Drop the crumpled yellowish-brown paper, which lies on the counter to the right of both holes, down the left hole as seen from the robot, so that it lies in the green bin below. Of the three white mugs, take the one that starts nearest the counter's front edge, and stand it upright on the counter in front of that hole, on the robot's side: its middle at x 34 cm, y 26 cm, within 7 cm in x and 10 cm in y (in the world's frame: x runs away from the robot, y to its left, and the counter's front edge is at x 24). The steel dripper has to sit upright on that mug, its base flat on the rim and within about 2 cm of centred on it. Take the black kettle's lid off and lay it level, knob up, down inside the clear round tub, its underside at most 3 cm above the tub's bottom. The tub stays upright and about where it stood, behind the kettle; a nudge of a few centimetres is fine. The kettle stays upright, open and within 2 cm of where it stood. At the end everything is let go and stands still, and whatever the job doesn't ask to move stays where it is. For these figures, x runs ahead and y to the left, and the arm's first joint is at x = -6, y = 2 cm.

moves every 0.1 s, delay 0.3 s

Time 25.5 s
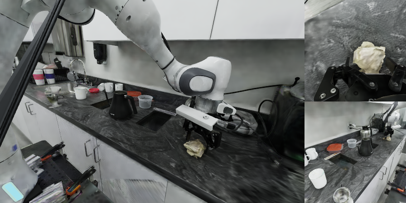C520 R550585347498600498443500582088e446465333

R501511501502500497500
R501507502502500497500
R501505502503499497500
R501503502503499497500
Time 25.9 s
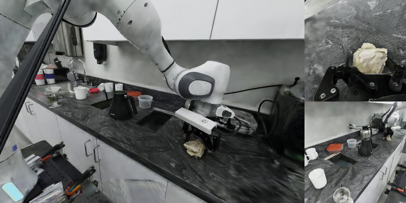C520 R550589347497600498443500582088e447467334

R500502502503500498500
R500502501502500498500
R500502501502500498500
hold
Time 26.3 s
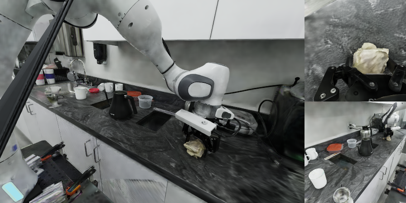C520 R550589348498600499443500582088e447467334

hold
R498499499
R498497500
R498496500
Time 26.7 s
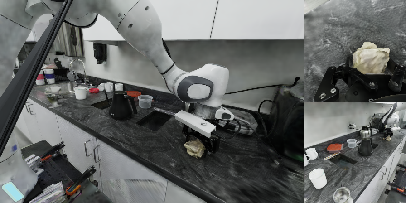C520 R551590348499600500443499582088e448467333

R498496500
R499497500
hold
hold
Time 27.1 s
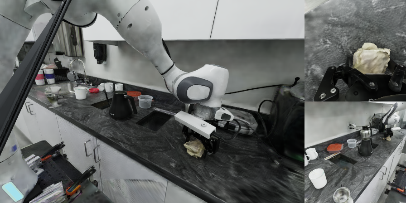C520 R551590348500600501443499582088e448467333

hold
hold
R500501500500500500472
R500501500500500500472
R500501500500500500474
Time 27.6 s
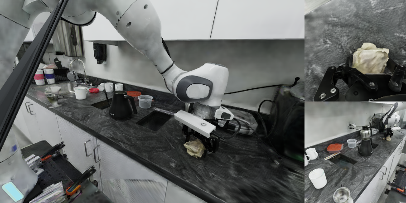C520 R550590348500600501443499582088e447466333

R500500500500500500484
R500501500500500500491
R500502500500500500493
R500501500500500500493
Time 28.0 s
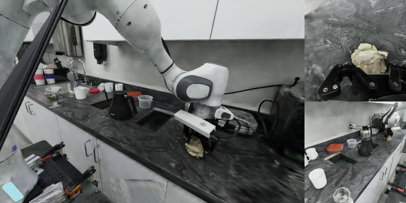C520 R550589348500600501443499582068e447466333

R500501500500500500493
R500501500500500500494
hold
hold
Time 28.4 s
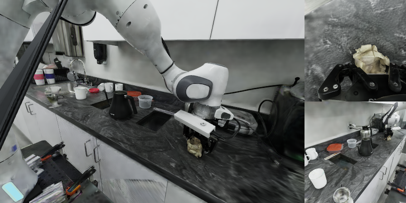C520 R550590348500600501443499582063e447466333

hold
hold
hold
hold
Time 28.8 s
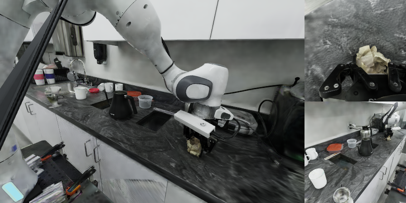C520 R550590348500600501443499582060e447466332

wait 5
R500483501
R498465501
R490450504
R481440507
R470438509
R461441509498500502500
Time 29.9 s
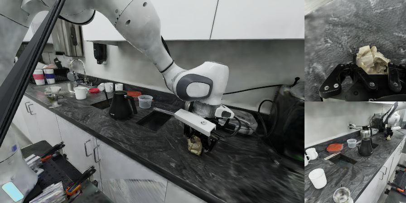C520 R551587348501600501443499582060e446465332

R466459504497501502500
R473476499496502502500
R482490494496503502500
R487497492496503502500
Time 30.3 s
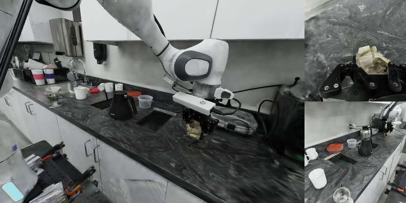C520 R547570353502600504441498581060e438458330

R491498493496503502500
R493497494496503502500
R494495496497502502500
R496495498
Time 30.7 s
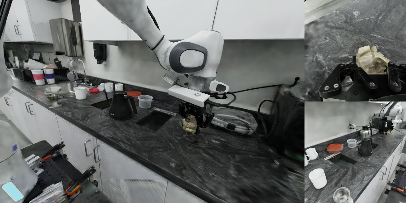C520 R543567353501600503441498581060e434454329

R498496499
R499498499
hold
hold
